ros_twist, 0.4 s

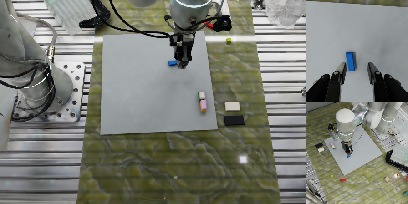R 443 92 51, 0 0 -100, 10 -100 0, 38. Camera 356 -357 827, 0 36 -93, 100 0 -1

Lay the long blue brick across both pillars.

twist: {linear: {x: -0.015, y: 0.021, z: -0.001}, angular: {x: 0.01, y: -0.01, z: 0.18}}
gripper: {position: 0.038}
